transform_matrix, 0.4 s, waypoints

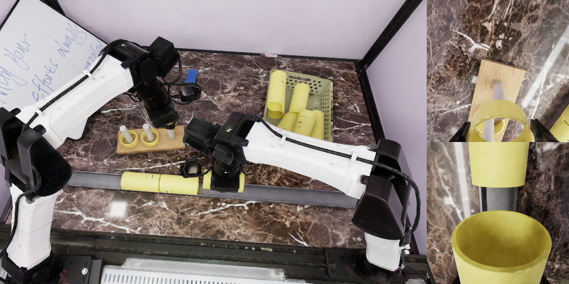R 210 -38 88, -2 3 -100, 100 -8 -3, 52. L 384 115 124, 5 -16 -99, -92 -39 2, 51. Camera 0 5 724, 45 -3 -89, -2 -100 2
right matrix: 0.080 0.997 -0.024 0.210 0.996 -0.079 0.033 -0.038 0.031 -0.026 -0.999 0.088; gripper: 0.052
left matrix: 0.384 -0.922 0.049 0.384 -0.909 -0.386 -0.158 0.115 0.164 0.016 -0.986 0.124; gripper: 0.051

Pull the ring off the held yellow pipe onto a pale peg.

right matrix: 0.064 0.998 -0.010 0.206 0.998 -0.064 -0.008 -0.035 -0.009 -0.010 -1.000 0.074; gripper: 0.012
left matrix: 0.384 -0.922 0.049 0.385 -0.909 -0.386 -0.158 0.115 0.164 0.016 -0.986 0.125; gripper: 0.011
